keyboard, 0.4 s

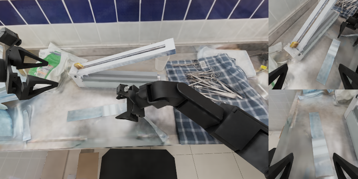R -60 423 172, -83 56 -5, -4 1 100, 77. L -264 285 227, 60 67 44, 59 0 -81, 99. Base. Camera 503, -1 86 51, 100 1 0

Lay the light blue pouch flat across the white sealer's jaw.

R> a20 f23 w9 q3 x1 B 0 0 0.1
